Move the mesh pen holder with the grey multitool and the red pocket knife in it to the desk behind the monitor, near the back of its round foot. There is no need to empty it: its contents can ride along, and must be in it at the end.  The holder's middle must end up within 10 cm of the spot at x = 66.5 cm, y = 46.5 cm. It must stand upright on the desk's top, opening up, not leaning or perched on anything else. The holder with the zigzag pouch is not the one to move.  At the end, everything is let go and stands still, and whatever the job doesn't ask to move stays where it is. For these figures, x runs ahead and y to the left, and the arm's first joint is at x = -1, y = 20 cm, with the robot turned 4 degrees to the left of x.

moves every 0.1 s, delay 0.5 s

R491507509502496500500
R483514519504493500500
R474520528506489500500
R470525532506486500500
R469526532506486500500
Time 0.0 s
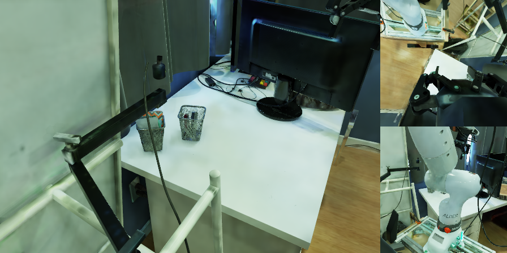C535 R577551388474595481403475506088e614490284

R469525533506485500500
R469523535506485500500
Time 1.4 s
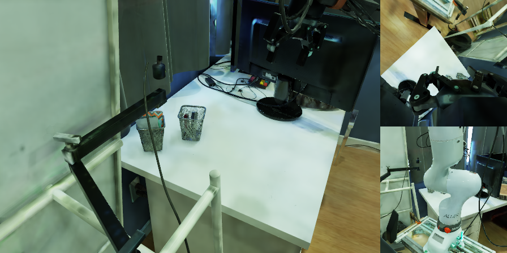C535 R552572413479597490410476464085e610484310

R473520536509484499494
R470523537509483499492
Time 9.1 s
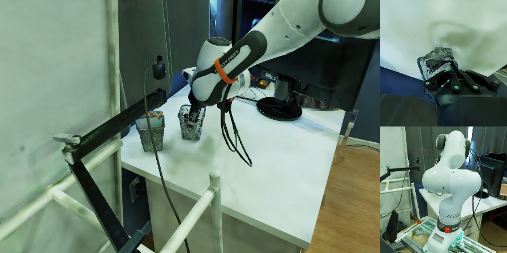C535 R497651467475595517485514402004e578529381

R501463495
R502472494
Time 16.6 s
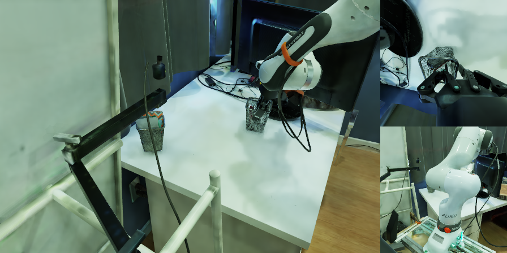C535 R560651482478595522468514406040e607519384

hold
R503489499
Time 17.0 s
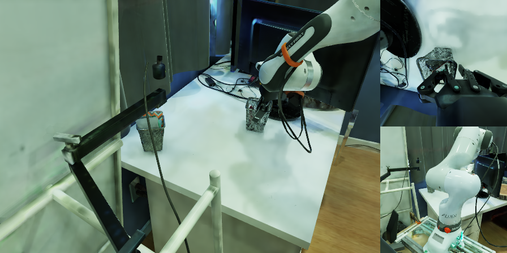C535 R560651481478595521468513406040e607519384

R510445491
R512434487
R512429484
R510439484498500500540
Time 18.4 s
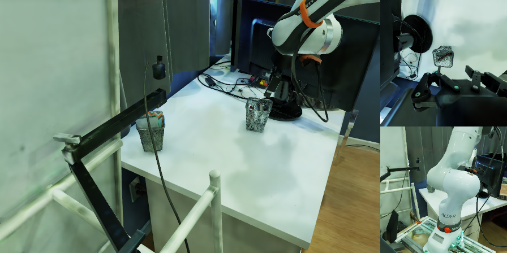C535 R566622478481595523468516407086e611501368

hold
hold
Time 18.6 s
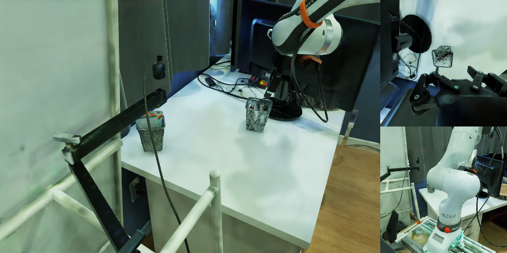C535 R565622477479595522467515407088e611501368

hold
hold
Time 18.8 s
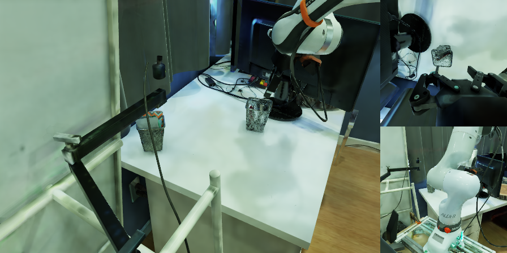C535 R565622477478595522468514406088e611501368

hold
hold
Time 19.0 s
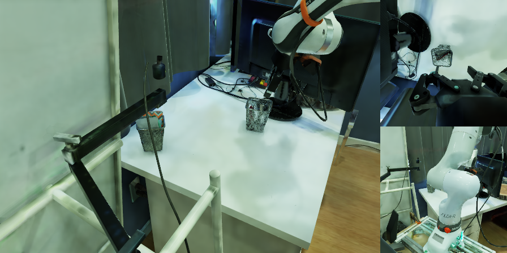C535 R565622477478595522468514406088e611501368

hold
hold
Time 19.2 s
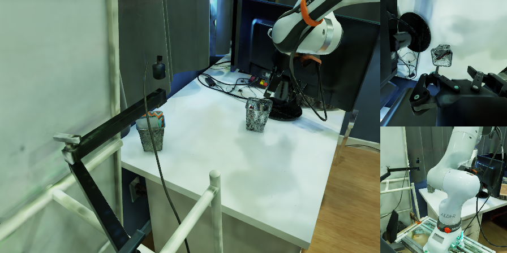C535 R565622477478595522468514406088e611501368

hold
hold
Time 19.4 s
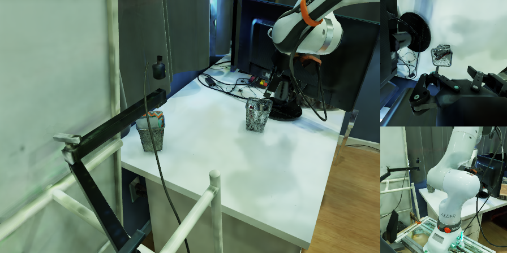C535 R565622477478595522468514406088e611501368

hold
hold
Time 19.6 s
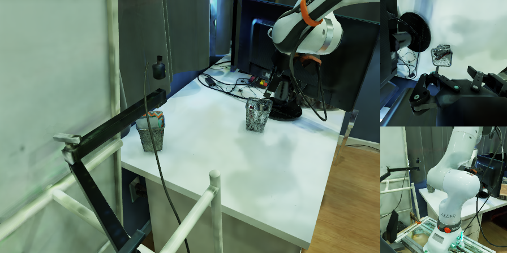C535 R565622477478595522468514406088e611501368

hold
hold
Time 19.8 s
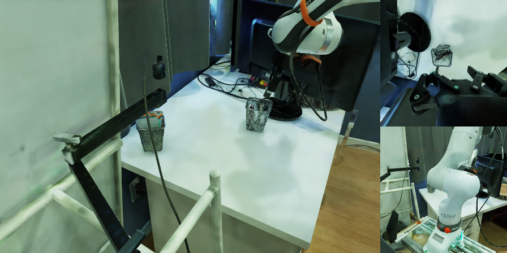C535 R565622477478595522468514406088e611501368

done
